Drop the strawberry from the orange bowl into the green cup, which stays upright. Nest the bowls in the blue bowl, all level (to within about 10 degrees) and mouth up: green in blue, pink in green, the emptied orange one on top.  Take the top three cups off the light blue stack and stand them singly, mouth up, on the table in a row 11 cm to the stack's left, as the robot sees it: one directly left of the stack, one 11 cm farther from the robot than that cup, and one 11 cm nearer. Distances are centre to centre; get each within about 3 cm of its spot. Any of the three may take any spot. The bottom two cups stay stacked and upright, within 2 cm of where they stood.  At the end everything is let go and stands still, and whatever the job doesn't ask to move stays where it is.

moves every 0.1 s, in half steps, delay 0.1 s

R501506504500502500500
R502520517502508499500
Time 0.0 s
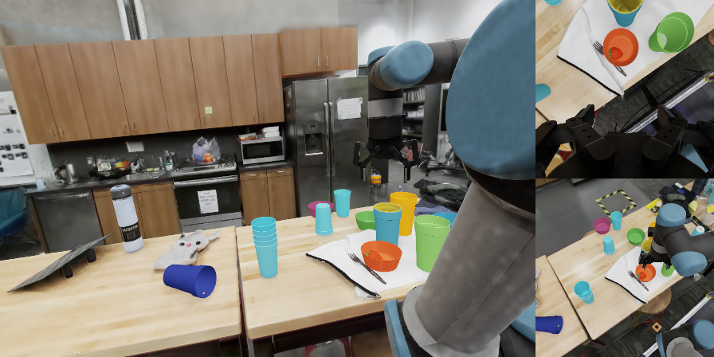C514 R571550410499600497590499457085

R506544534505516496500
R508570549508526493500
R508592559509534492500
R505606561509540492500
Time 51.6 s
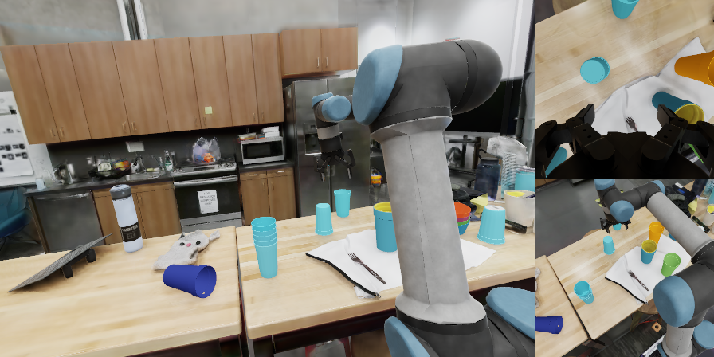C514 R555567482512599497597488478085

R273526381501456510500
R247532341500448513500
R254532313500446513500
R290530306500450513500
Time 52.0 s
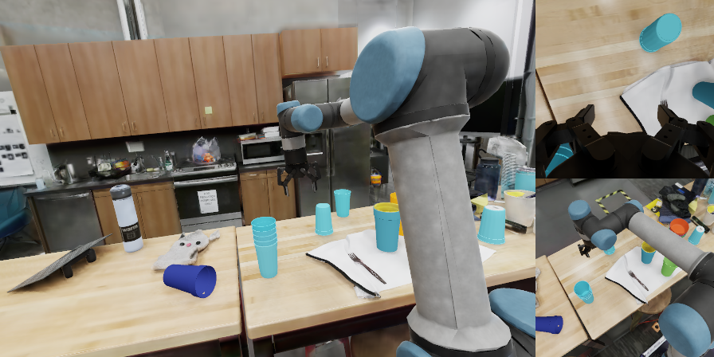C514 R512572457505600500600495508085

R341524328499460511500
R404516382498474507500
R457508444500488503500
R491502487
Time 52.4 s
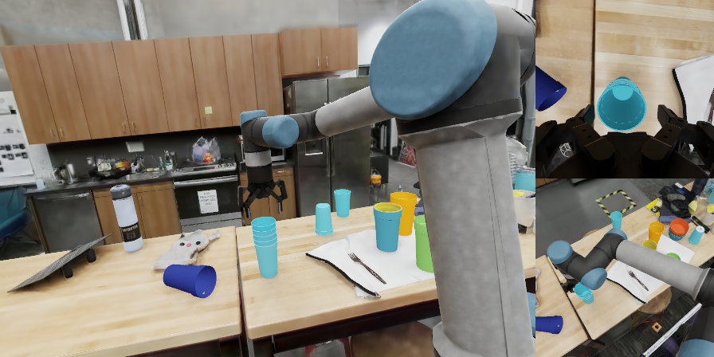C514 R490576433500600500596500527085

R500502500
hold
hold
R500512500
R502524499
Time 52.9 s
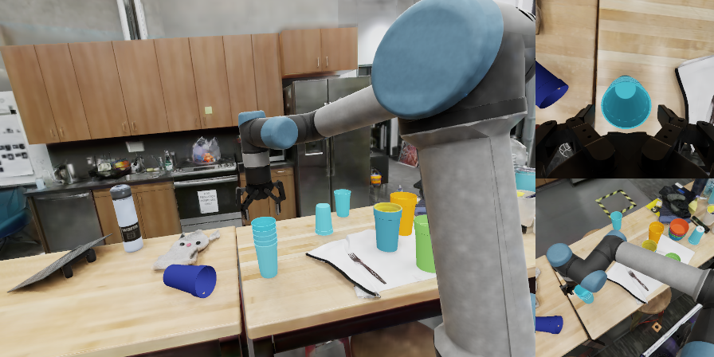C514 R490576433500600500596500527085

R502530499
R502528499
R500522500
R500516500
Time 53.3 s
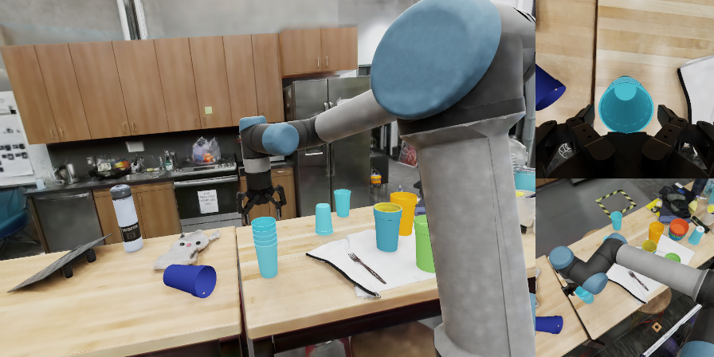C514 R490580432500600501596500527085

R500508503
R500504500497500500460
R500502500497500500460
R501502502500500500460
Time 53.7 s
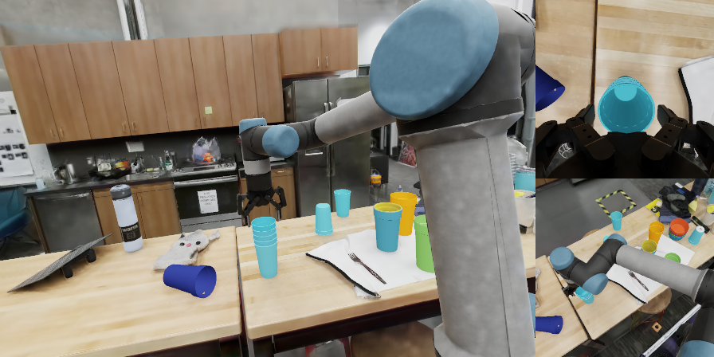C514 R490581432500600500596500528071

R501500504500500500460
R501488504500500500460
R500476503499500498460
R503470503
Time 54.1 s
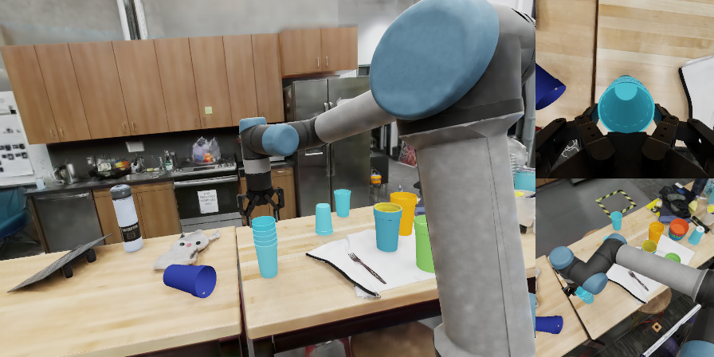C514 R490579432500600500596500528071

R501468502
R501466502
R500464503
R500472503
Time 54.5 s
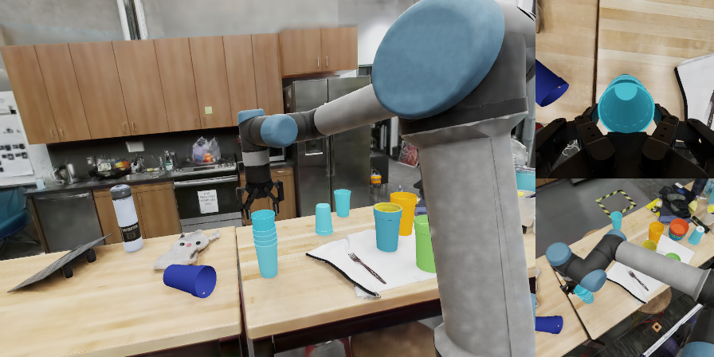C514 R490573432501600500596500528071

R500472503
R501470502
R501462502
R501464502
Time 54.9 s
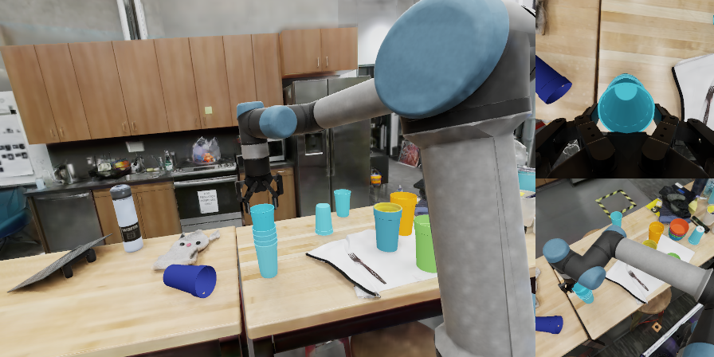C514 R490568432501600500596500528071

R500462503
R500464503
R501472502
R501472502
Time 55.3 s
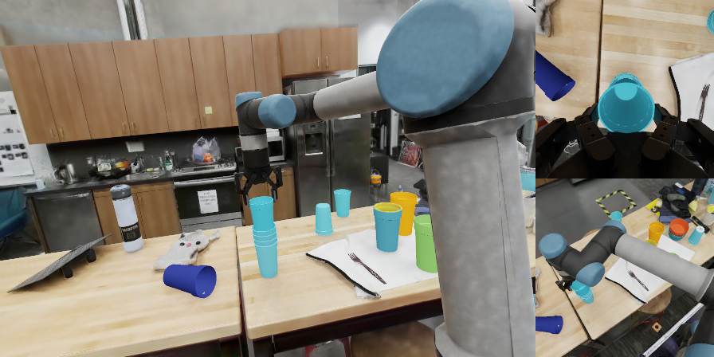C514 R490563432501600500596500528071

R501470502
R500462503
R501464502
R501462502
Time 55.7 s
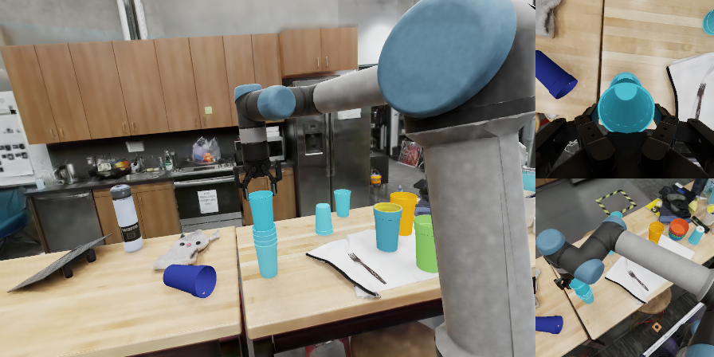C514 R490557432501600500596500528071

R501464502
R501472502
R501484502
R501494502
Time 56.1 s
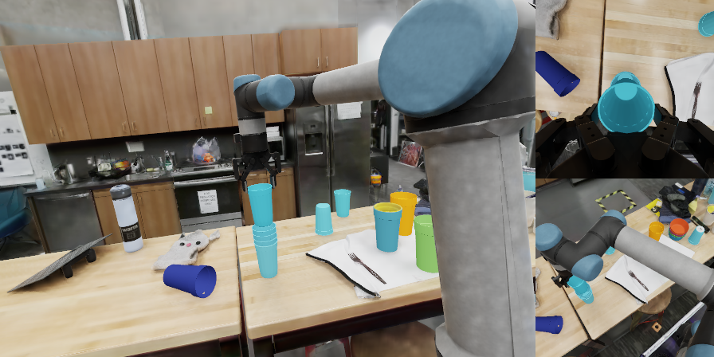C514 R490553432501600500596500528071

R501496502
R501496502
R501496502
hold
hold
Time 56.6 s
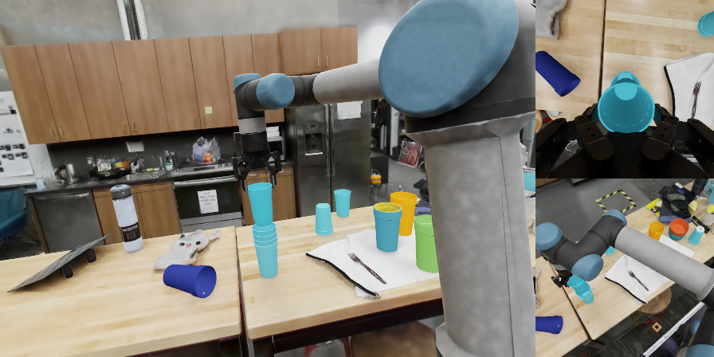C514 R490552432500600500596500528071

hold
R461494494500498500490
R387488476500490500490
R354488465500488500490
R401496471500490500490
R467504489
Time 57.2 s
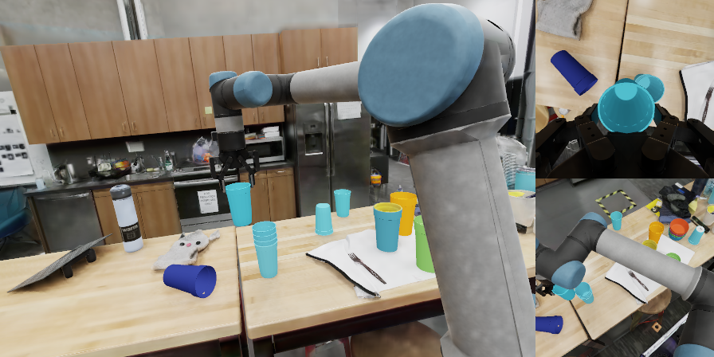C514 R471550428500600500594500533071

R497506497
R497504497
R499504498
R499504498
R499504498
R499504498
R497504500
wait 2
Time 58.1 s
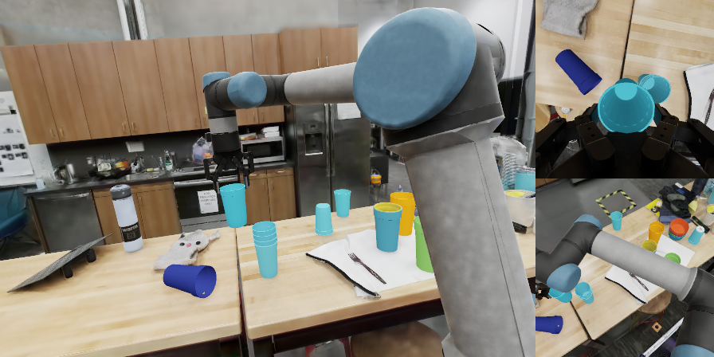C514 R471551428500600500594500533071

hold
hold
R478546532500496500490
R435656599500488500490
R405760650500480500490
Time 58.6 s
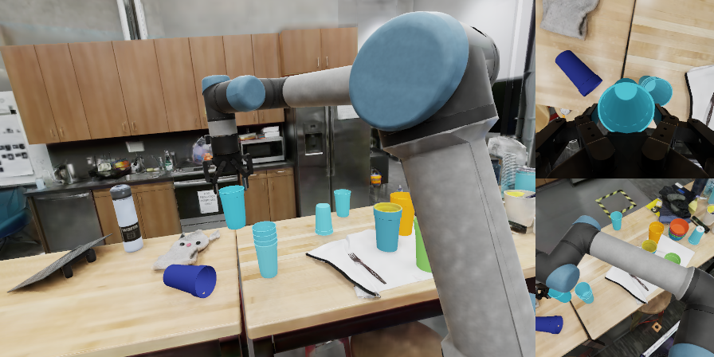C514 R466560434500600500593500536071

R435698611500486500490
R465640573500490500490
R491550529
R494538524
